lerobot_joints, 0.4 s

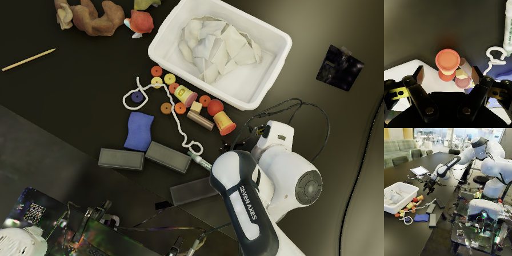R joints -74 69 48 -118 -31 164 -75, 577 -94 70, 32 51 -80, -85 53 0, 80. Camera 286 -114 1029, 25 14 -96, 48 -88 0
{"j1.pos": -74.5, "j2.pos": 69.3, "j3.pos": 48.1, "j4.pos": -118.1, "j5.pos": -30.9, "j6.pos": 164.0, "j7.pos": -75.4, "grip.pos": 91}

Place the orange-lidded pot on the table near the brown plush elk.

{"j1.pos": -74.8, "j2.pos": 69.7, "j3.pos": 48.5, "j4.pos": -118.0, "j5.pos": -30.6, "j6.pos": 164.0, "j7.pos": -76.0, "grip.pos": 92}
